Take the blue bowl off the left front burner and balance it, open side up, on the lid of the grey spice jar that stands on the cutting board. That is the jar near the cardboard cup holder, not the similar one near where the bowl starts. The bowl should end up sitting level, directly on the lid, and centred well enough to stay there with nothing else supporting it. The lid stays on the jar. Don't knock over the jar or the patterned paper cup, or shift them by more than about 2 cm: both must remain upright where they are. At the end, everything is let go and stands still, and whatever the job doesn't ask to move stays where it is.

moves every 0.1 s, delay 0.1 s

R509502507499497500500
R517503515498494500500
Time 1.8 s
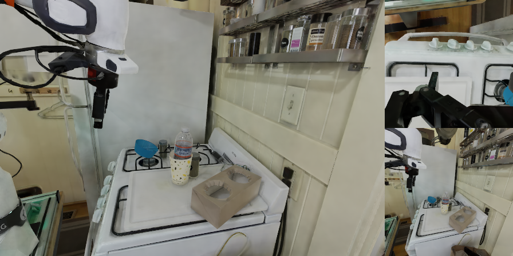C518 R431545386475596515472478594087e341471322

R529505524496490500500
R537505531495487501500
R543505535493485501500
R537504527494488501500
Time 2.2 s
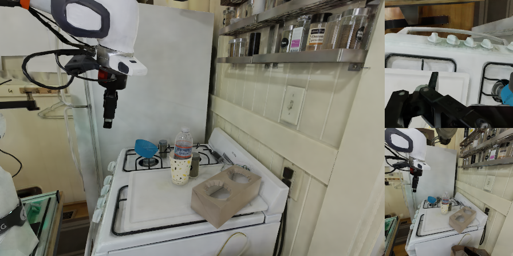C518 R436546392474596511466480592087e349467326

R539504528494487501495
R540503528494486500495
R544503531494485500500
R536501526495488500500
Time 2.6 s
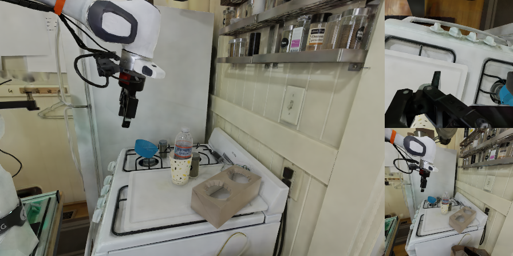C518 R445548399472596503456484588082e363461334

R538503528495488500500
R540503528494487500500
R543503531494485500500
R535501526495488500500
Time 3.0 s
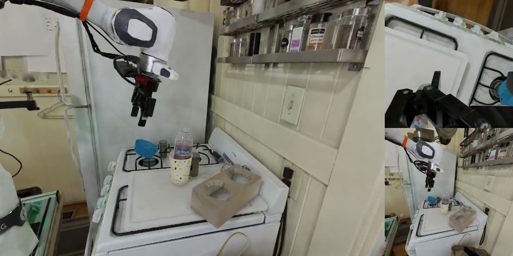C518 R454550407472596496446488583082e376459342

R535502527494488501500
R536501526494487501500
R539500529493485501500
R532499523494488501500
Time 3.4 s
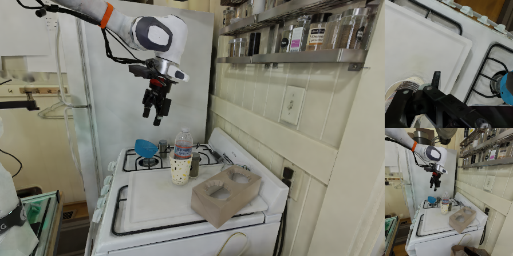C518 R464552415473596490437491578082e388460351

R534501523494488502495
R537502523493487502495
R541502525493485502500
R534501521494488502500
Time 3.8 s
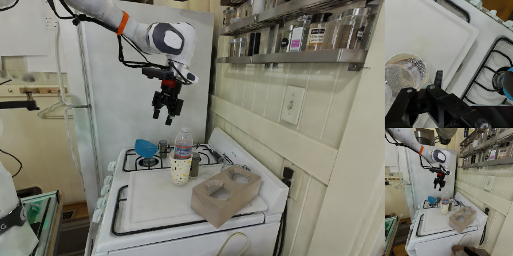C518 R473554421474595483429494570077e398463359

R536506517494488502500
R540509512493488501500
R546512510493486501500
R536508508494489501500
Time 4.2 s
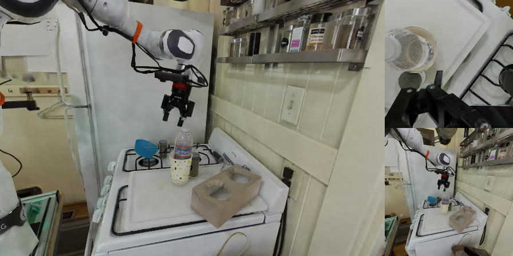C518 R483558426476594476422497562077e408468367

R535512501495491501500
R536515494495491501500
R537517488495491501500
R532513488496493501500
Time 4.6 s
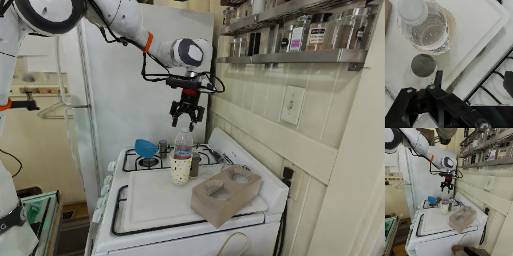C518 R492563427478593470417499555077e416474372

R528512486497494501495
R524509486498495501495
R522507486498496500500
R520506487499496500500
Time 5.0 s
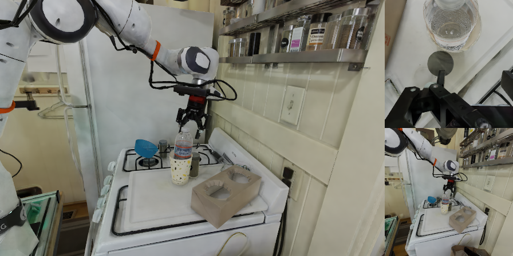C518 R498569423478592466414499552072e421478374

R518505490499497499500
R516504492499497499500
R516503494500497498500
R516503494500497498500
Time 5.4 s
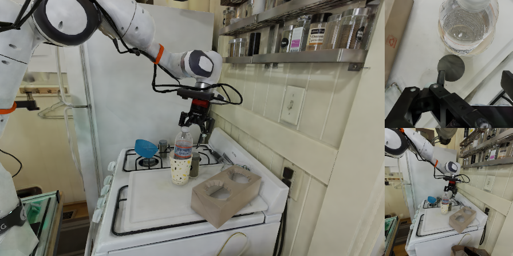C518 R501571419478591465414498551072e423479374

R516503494500497498500
R515503493500497499500
R513502495500497499500
R512500497500497498500
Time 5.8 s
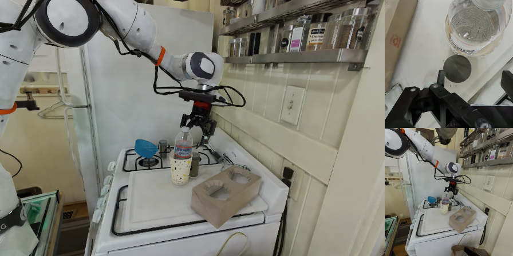C518 R503573418478591464413499550072e423480374

R511498499500498498500
R510497499
R509497499
R509497499
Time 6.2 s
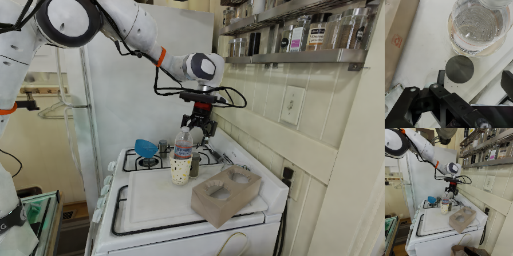C518 R503573417478591464413499549072e424480374

R508498500
R506499500
R504500500
hold
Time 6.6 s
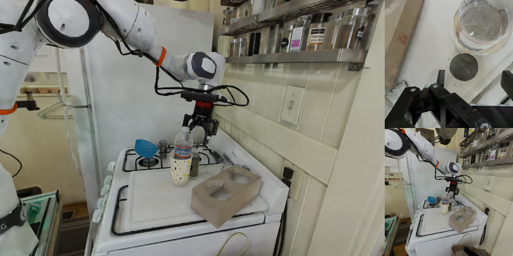C518 R505573417480591464412500548072e424480374

hold
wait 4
R499507498499501501500
R499515497498503501500
R498526494497505502500
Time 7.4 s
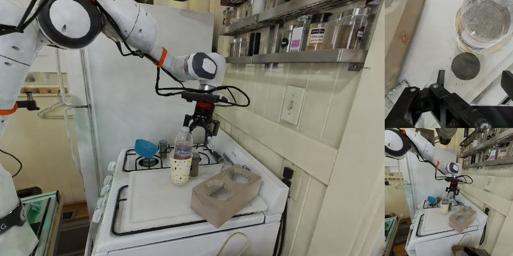C518 R506573417480591464412500548072e425481374

R497532493496507503500
R497533494496508502500
R497524497497507501500
R497519499498507500500
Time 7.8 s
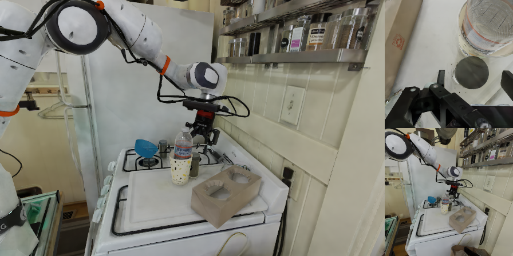C518 R506582414476589461414499551072e427484376

R496514499498507500500
R495512499499506500500
R495512500499506500500
R495512500499506500500
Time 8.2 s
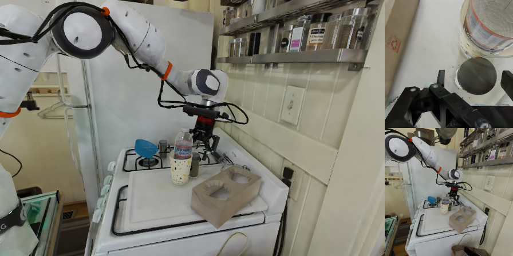C518 R505586413474588460415499553072e429486377

R494511500499506500500
R494511500499506500500
R494511500500506500500
R494509500500505500500
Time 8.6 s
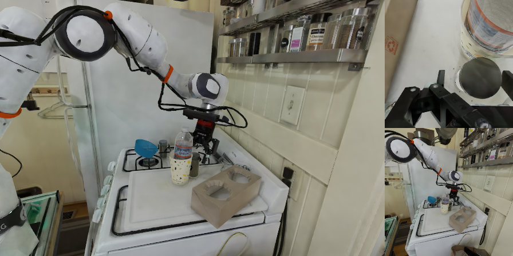C518 R505589413473587459416499554072e430487377

R494506501500505500500
R494503502500505500500
R494502502500504499500
R494501502501504499500
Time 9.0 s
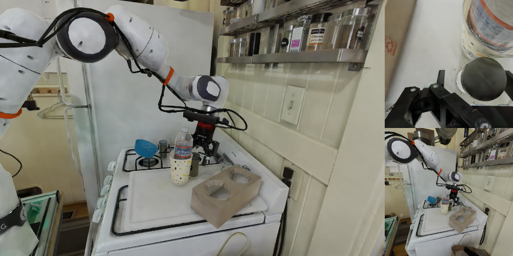C518 R505591412472587459416499555072e431488377

R494501502501504499500
R493501502501504500500
R494500501
R495499500
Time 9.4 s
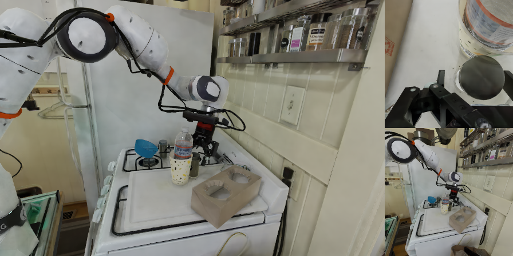C518 R505591413472587460418500557072e431488377

R497498499
R498498499
R498497498
R499497499
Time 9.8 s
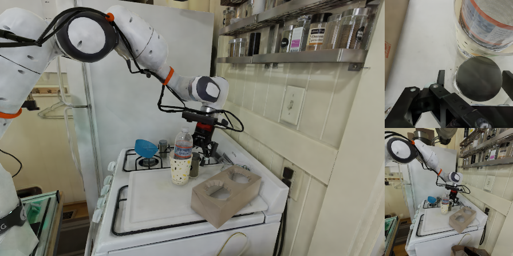C518 R504592413471587461419499558072e430487377

R499498499
hold
hold
hold
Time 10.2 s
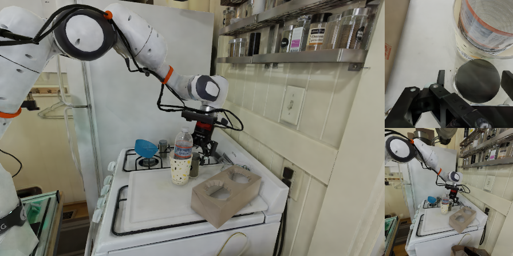C518 R503591413471587461419499558072e430487377

hold
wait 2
R501500500500499500460
R501500500500499500460
R501500500500499500460
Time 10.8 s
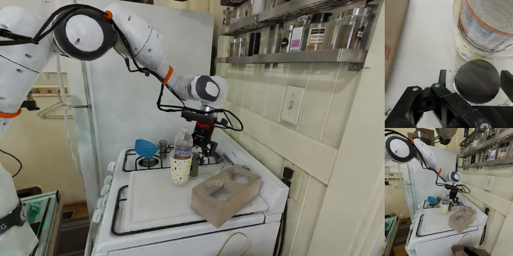C518 R503591413471587461419499558064e430487377

R501500500500499500460
R501500500499499500460
R501500500499500500460
R501500500499499500460
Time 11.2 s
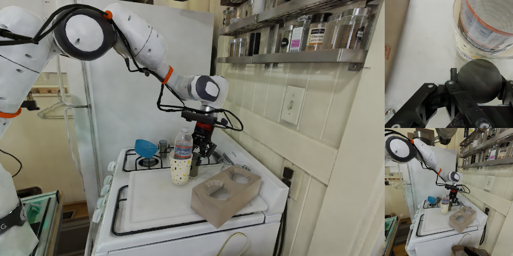C518 R503591413471587461419499558044e430487377

R501500500499500500460
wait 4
R503500502
R505500504
R507500506
R509500508
R508500507
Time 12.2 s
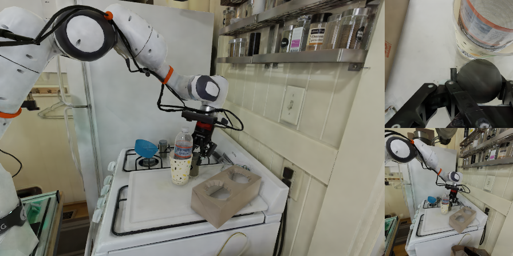C518 R504591414472588461419500558044e430487377

R507501506
R506501504
R505501503
R504501502
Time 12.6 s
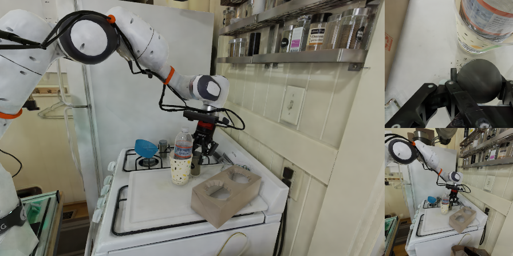C518 R506591415472588461419500558044e431489378

R503501501
hold
hold
hold
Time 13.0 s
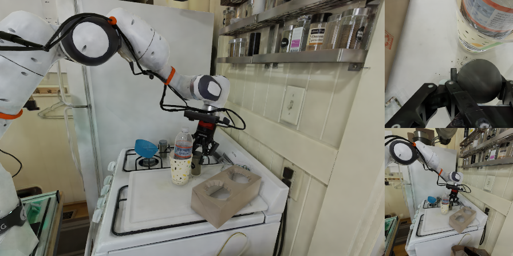C518 R506591416472588461419500558044e432490379

hold
hold
hold
hold
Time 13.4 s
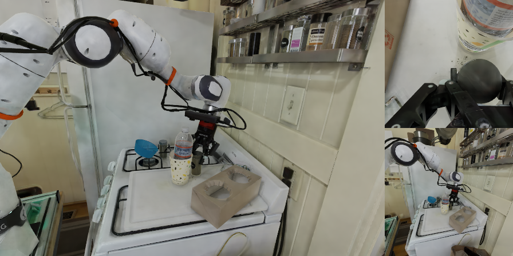C518 R506591416471587460419500558044e432491379

hold
hold
R499501499500500500523
R500501499500500500523
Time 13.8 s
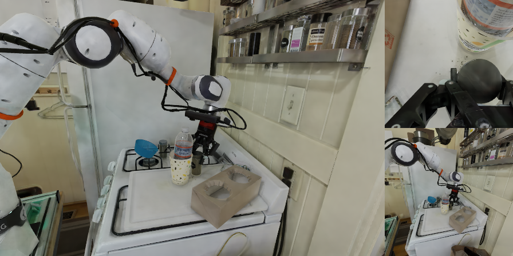C518 R507591416471587460419500558044e432491379

R499501499500500500523
R499500500501500500516
R500498501501500499507
R500497501
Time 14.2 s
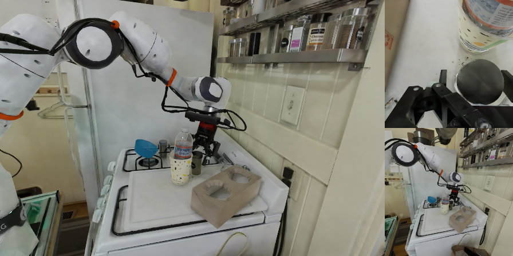C518 R506592415471587460419500558067e433491379

R500497501
R500497501
R500497501
R499497501
R498498500
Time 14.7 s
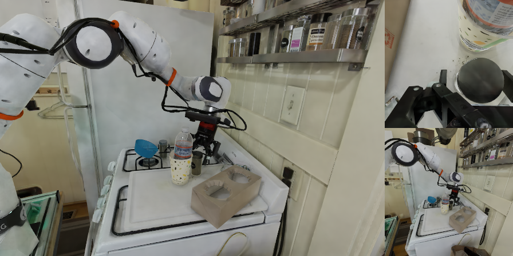C518 R507592416471587460419500558067e433491379

R498499500
R502499506499499499500
R506499514498498497500
R513497526495495494500
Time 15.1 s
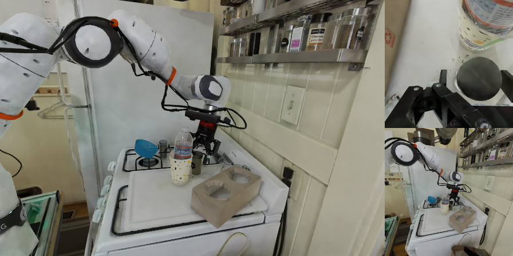C518 R507591416472588460418500558067e432491380

R520495537493494490500
R520498535493495491500
R510502531491494490460
R501505524488493488460
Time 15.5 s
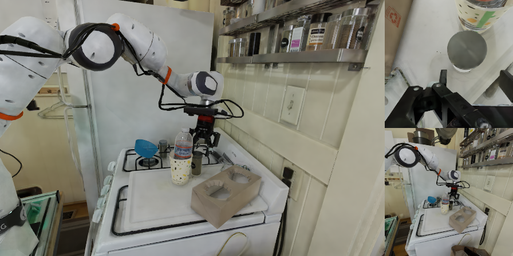C518 R510588425484588456415510552066e430493384

R490507517486492486460
R482508515486491484460
R475509511487490482460
R471507506487490482465
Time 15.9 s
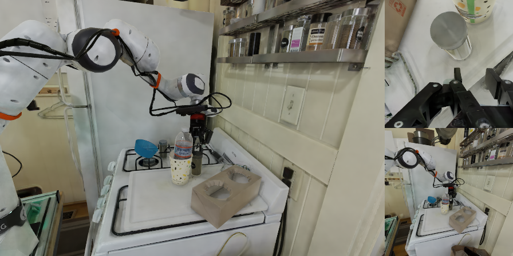C518 R507590433500583444414529542031e426493390

R469506494488490482474
R468507485488490483483
R475509471492493487493
R483511462495496491500
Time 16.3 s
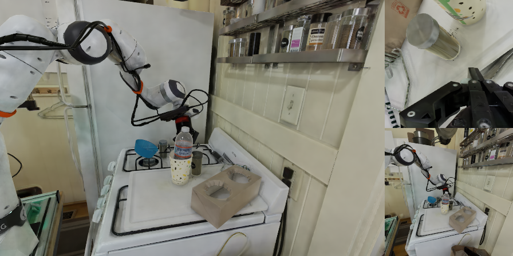C518 R498593435521573435417548527000e417489393

R490509460497498495500
R496505467499499497500
R498503473
R498502479
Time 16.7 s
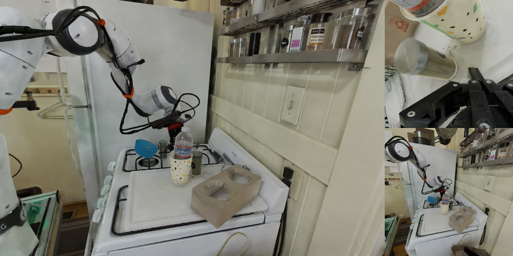C518 R495596425527569433419554523000e413484391

R499503481
R500503484
R501502487
R501502488
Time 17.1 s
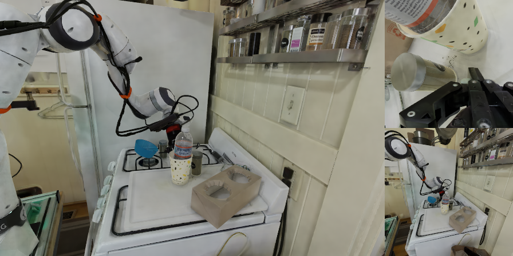C518 R494597421528569433419554522000e412482389

R502502489
R502502488
R503502489
R503501491
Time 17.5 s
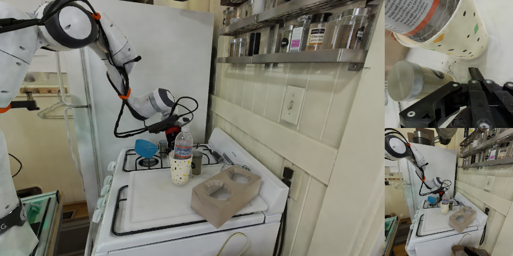C518 R493598418528569433419554522000e412481388

R503500494
R503499496
R503499497
R503499498
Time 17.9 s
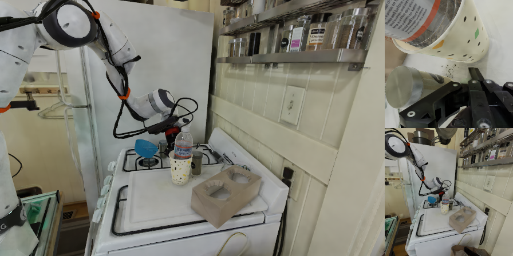C518 R493598417528569433419554522000e412480387

R503499498
R502500499
hold
hold
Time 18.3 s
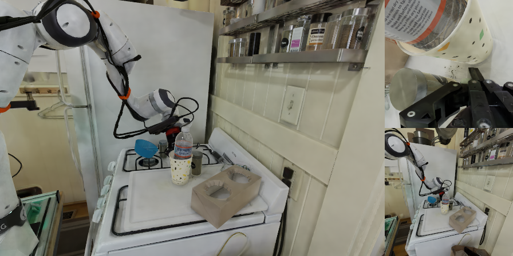C518 R494598416528569433419555523000e412480387

hold
hold
hold
hold
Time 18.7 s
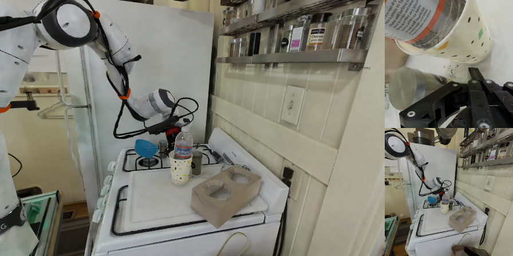C518 R494598416528569434419555523000e412480386

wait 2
R501500497
R502500494
R502500492
R502500491
R501500491
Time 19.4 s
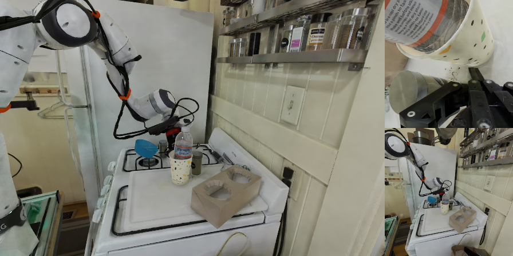C518 R495598415528569433419555523000e412480386

R499500491
R497499491
R496499490
R496499489
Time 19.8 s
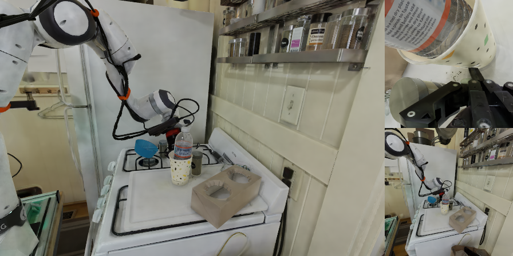C518 R495598413528569433419555523000e412479385

R497499489
R498500491
R499500493
R499500495
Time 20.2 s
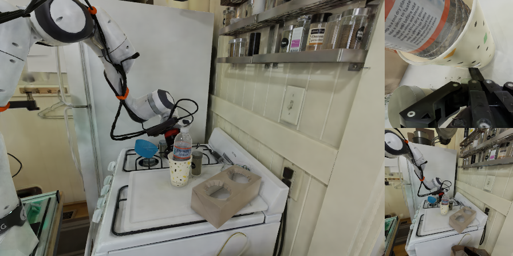C518 R494598411528569434419555523000e411478384

R500500496
R500500497
R500500497
R501499498
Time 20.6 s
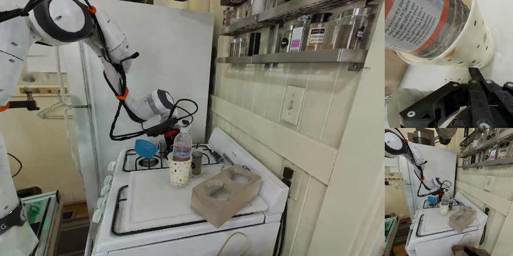C518 R493598411528569434419555523000e411478383

R500499498
R500499500
hold
hold
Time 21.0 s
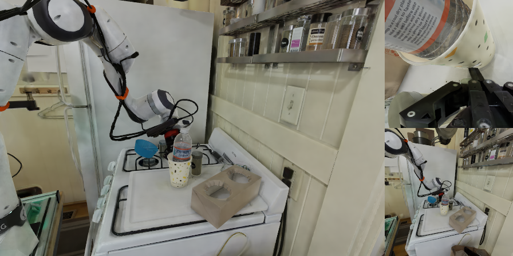C518 R494598410528569434419555523000e411477383

hold
R497492509500500501500
R495485516501499502500
R487473530504498505500
R480463541506497508500
R472461543507495513500
R467464540508494515500
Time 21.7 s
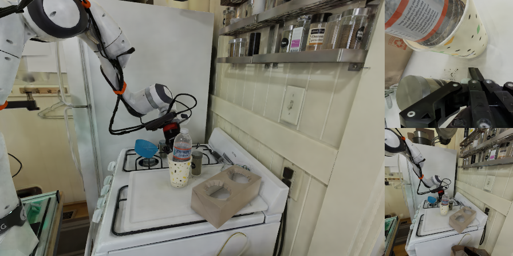C518 R491592417528573438418552524000e408475382

R467471532508494516500
R466475529508494516514
R465477527509494517509
R467480525508494516506
